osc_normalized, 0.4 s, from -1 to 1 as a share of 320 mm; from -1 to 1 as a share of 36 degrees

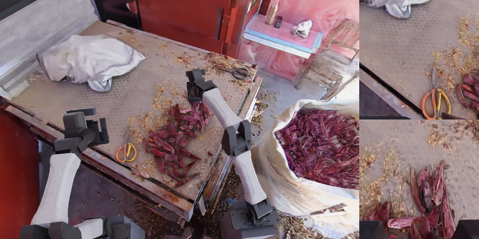R 574 -136 115, 65 3 -76, 3 -100 -1, 31. L 337 306 215, 72 -1 -69, 0 -100 2, 73. Camera -127 -5 971, 57 -4 -82, -10 -99 -3

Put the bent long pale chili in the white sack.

[-0.062, -0.317, 0.151, -0.008, 0.025, -0.232, 0.24, 0.000, 0.000, 0.000, 0.000, 0.000, 0.000, -0.97]
